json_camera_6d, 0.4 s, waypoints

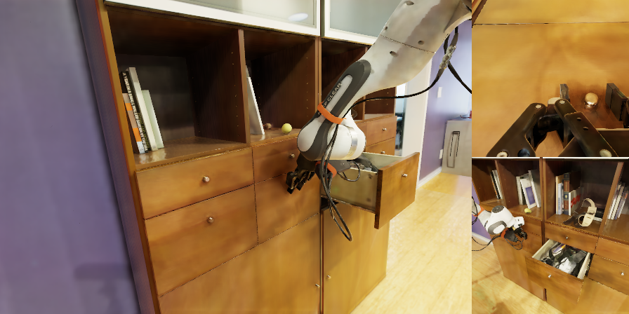R 220 118 854, -20 79 58, -81 19 -55, 45. Camera 474, -8 -97 -22
{"arm": {"position": [0.220, 0.118, 0.854], "rotation": [0.545, 0.581, -0.605, -0.814, 0.194, -0.547], "gripper": 0.045}}

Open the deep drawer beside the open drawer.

{"arm": {"position": [0.222, 0.117, 0.849], "rotation": [0.546, 0.579, -0.605, -0.813, 0.194, -0.549], "gripper": 0.045}}
